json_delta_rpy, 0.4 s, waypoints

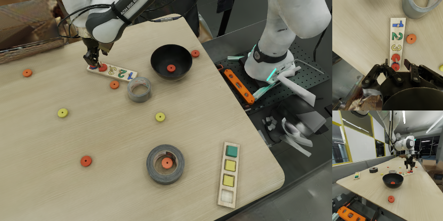R 643 -230 64, -1 -4 -100, 67 75 -3, 59. Camera 627 436 795, -17 -43 -89, -93 38 0

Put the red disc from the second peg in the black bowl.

{"arm": {"position": {"x": 7.6, "y": 2.8, "z": -38.2}, "rotation": {"roll": 2.2, "pitch": -0.4, "yaw": 1.3}, "grip": 0.69}}
